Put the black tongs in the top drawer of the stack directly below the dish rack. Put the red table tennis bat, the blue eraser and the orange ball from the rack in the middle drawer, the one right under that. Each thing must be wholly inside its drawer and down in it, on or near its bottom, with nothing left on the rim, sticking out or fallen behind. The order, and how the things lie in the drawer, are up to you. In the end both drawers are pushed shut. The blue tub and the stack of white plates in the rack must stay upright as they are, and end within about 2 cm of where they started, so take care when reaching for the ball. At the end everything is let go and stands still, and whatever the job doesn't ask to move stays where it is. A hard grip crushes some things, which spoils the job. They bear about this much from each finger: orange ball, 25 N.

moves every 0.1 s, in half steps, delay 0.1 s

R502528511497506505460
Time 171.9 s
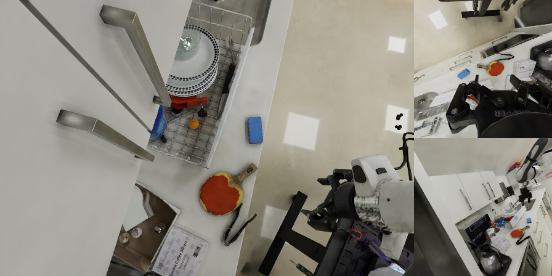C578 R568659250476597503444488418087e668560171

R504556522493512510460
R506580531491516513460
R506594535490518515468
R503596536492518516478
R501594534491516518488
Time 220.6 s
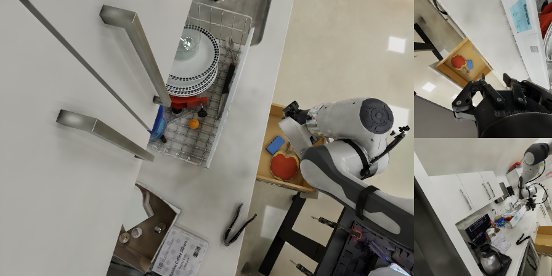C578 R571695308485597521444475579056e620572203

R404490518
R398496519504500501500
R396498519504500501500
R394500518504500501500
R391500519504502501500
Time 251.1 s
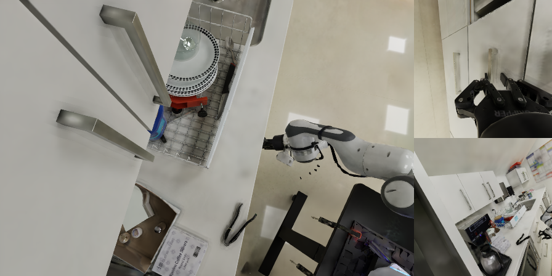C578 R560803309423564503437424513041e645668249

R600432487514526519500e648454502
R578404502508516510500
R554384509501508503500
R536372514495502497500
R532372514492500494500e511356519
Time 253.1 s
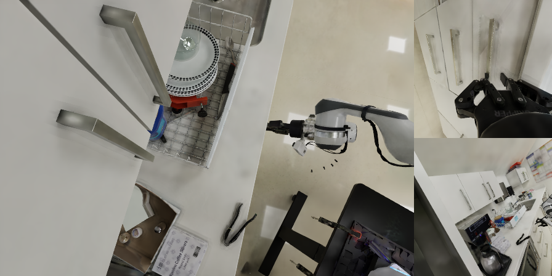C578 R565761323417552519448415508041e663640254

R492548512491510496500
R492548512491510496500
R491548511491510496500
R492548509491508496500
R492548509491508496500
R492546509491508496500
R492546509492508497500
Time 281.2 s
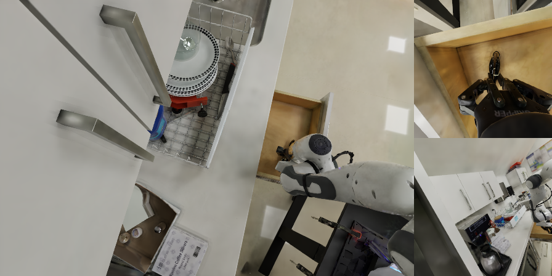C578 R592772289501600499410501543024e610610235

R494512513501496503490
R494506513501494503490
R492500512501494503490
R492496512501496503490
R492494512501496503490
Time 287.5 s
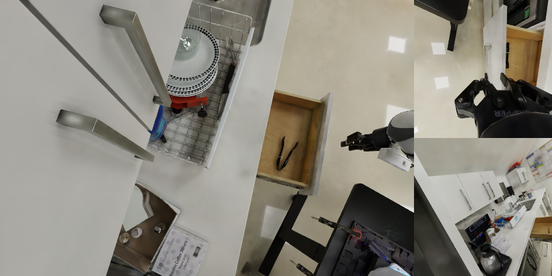C578 R641737296458591495412461527041e665584231

R521604512501494524500
R511616517502494523500
R504620519502494523500
R498622521502496523500
R494622520501496520500
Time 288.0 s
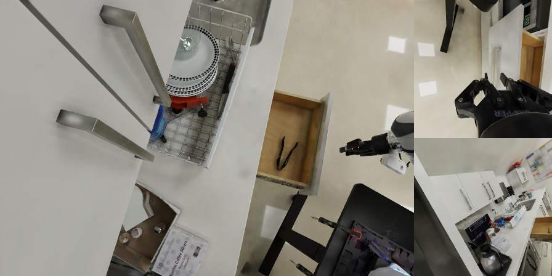C578 R646753293445583492418447522041e676598238

R494622520501498520500
R478614526502498516500
R463604530501500513500
R455578532502502508500
R453554531
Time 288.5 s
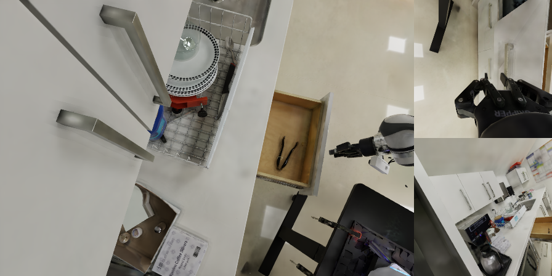C578 R642770293437577490423439519041e681614245

R458536530
R464528529
R440524532
R418524539
R399526543499504494500
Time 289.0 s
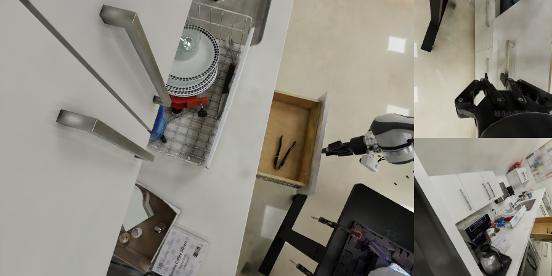C578 R634772295434575490425436518041e680619247

R388524545499504494500
R385526546499506494500
R389526544498506496500
R393526544498508496500
R397526542498508496500
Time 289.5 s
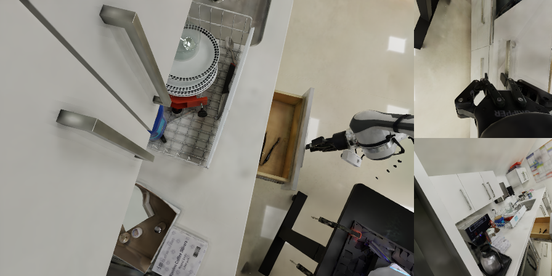C578 R616772300435575490424437516041e671621250

R397526542498508496500
R397526542498508496500
R395528543498508496500
R395528543498508496500
R392528543498508496500
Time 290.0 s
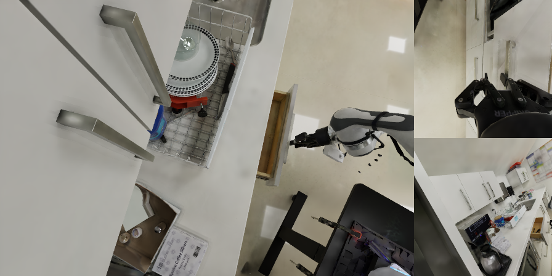C578 R599772305435575489424437516041e662625252

R392528543498508496500
R397528542498508496500
R407528539499510497500
R415528537499510497500
R426528535499510497500e440546503
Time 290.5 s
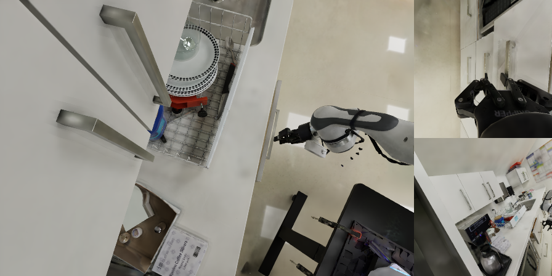C578 R581772309435575489424437516041e652628254

R437528533499508497500e444544501
R451530530499508494500
R463530526499508494500
R473530523499508494500
R478530522499508494500
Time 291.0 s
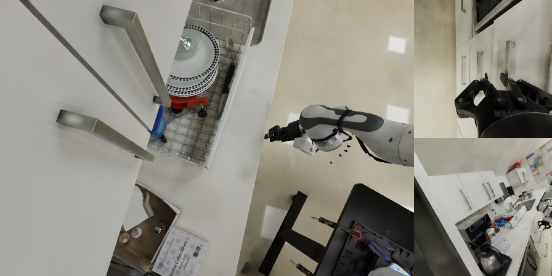C578 R571772312435575490425436517041e646631254

R479530520499508494500
R484530521499508494500
R478528522498508496500
R471528522498508496500
R468528522498508496500
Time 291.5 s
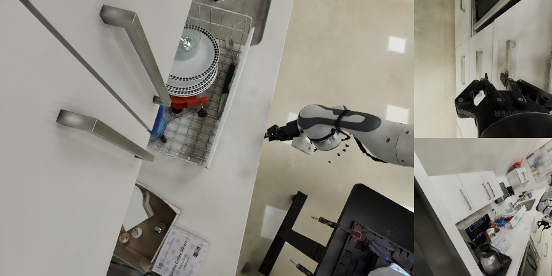C578 R570772312435575490425437517041e645632254

R464528522498506496500
R464526522498506496500
R463524519498506496500
R464520517498506496500
R464518517498506499500
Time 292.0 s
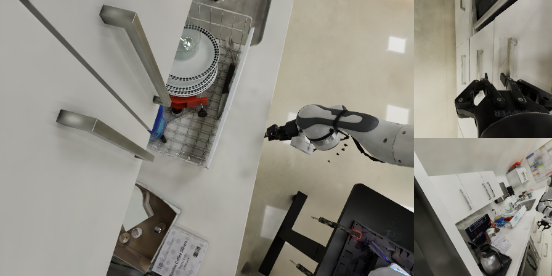C578 R570773313436576490424438517041e644633254

R466518516
R466518516
R466518516
R466518516
R493512510
R524508504
R552502498
R579494493498504499540
R597488485498504499540
R595482477497502498540
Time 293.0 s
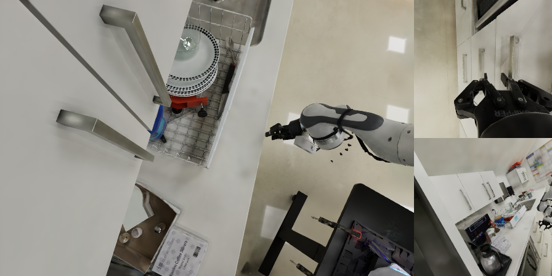C578 R576773314435576491424437518049e647632254

R576482476497502498533
R560482475497500498524
R547484476498500496514
R542486477498500496505
R538490479
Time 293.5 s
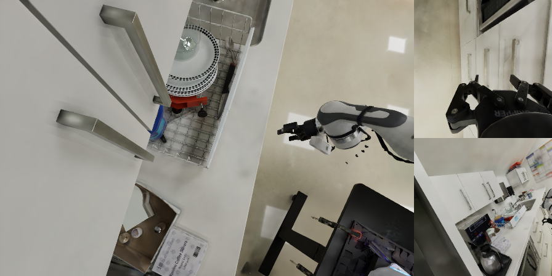C578 R587769313435575492425437519088e654626253

R536492483
R534496484
R532498485
R532498485
R531498487
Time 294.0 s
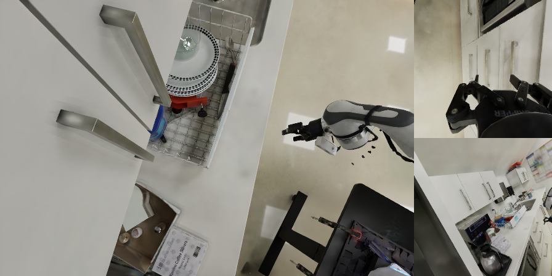C578 R592766312435575492425437519087e657622252

R528500487
R524504489
R519506489
R517508489
R515510488
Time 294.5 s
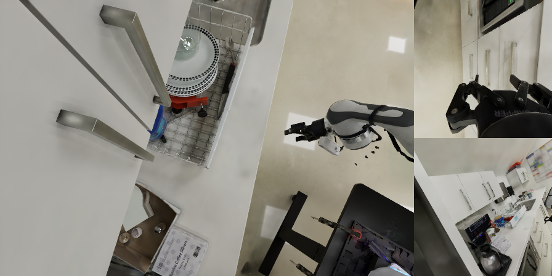C578 R594765312435575492425437519087e658621252

R514510490
R513508492
R509506497
R504502498
hold
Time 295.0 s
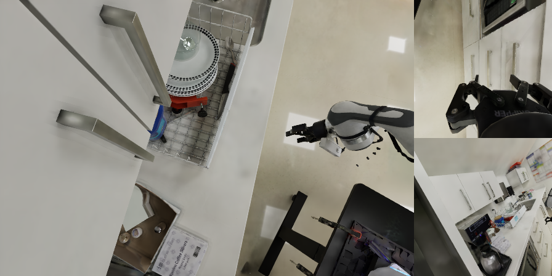C578 R596766311436576491424438520087e658621252

hold
hold
hold
hold
hold
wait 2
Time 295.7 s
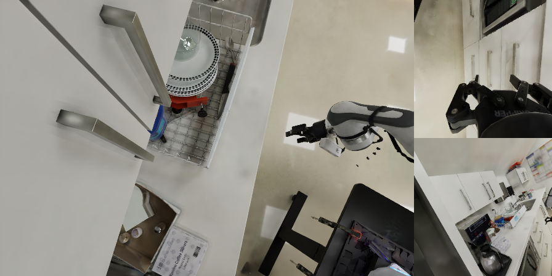C578 R595766310436576491424438519087e658620252

hold
hold
hold
hold
hold
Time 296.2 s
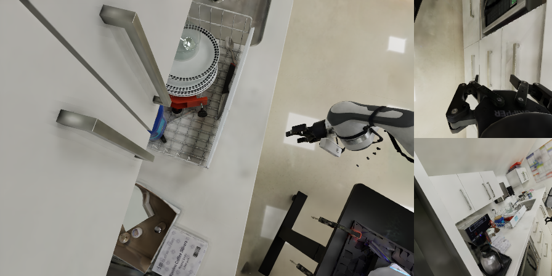C578 R596766310436576491424438519087e658620252

hold
hold
hold
hold
hold
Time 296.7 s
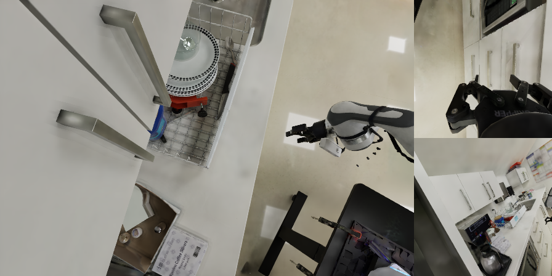C578 R596766310436576491424438519087e658620252

hold
hold
hold
hold
hold
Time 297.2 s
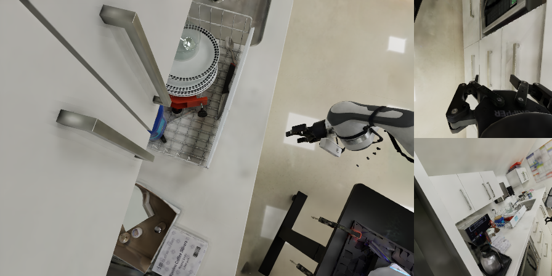C578 R596766310436576491424438519087e658620252

done
